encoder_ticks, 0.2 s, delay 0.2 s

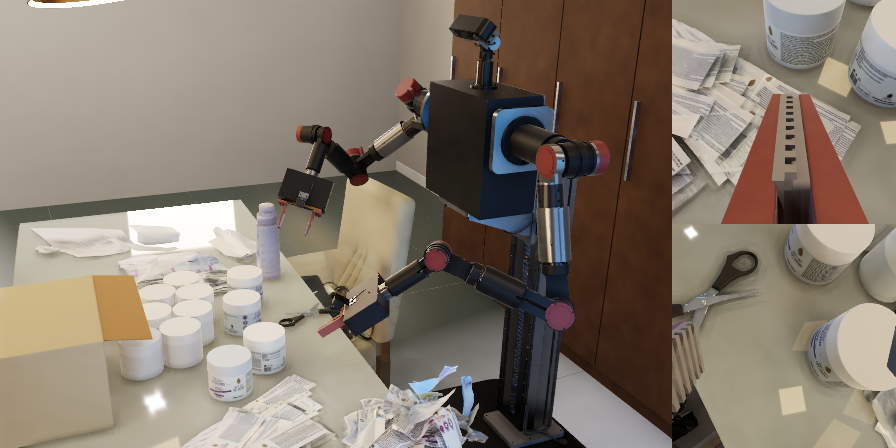R joints 131 -59 -108 -104 56 93 -34, 438 -249 222, 46 41 -79, 85 -46 27, 70. L joints -91 -74 122 -119 -3 59 -16, 523 268 173, 73 -33 -60, -40 -92 1, 0. Camera 985 1617 941, -32 -88 -34, -94 34 0
3540,1382,822,863,2685,3105,1663,70,1008,1207,3437,695,2019,2720,1866,0

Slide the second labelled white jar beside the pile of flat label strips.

3570,1220,701,992,2517,2964,1666,70,824,1185,3492,892,1852,2727,1935,0
